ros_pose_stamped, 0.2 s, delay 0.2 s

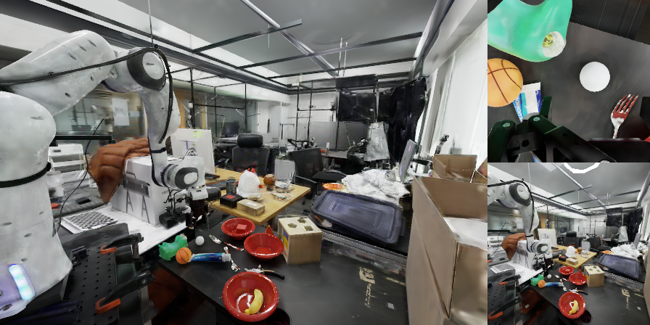R 474 239 92, 0 0 -100, 82 57 0, 88. Camera 169 -563 574, 56 80 -20, 82 -57 0
pose: {position: {x: 0.4740, y: 0.2391, z: 0.0921}, orientation: {x: 0.463, y: 0.886, z: -0.002, w: 0.001}}
gripper: {position: 0.0876}

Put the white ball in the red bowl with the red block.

pose: {position: {x: 0.4801, y: 0.2485, z: 0.0317}, orientation: {x: 0.459, y: 0.888, z: -0.004, w: -0.001}}
gripper: {position: 0.0662}
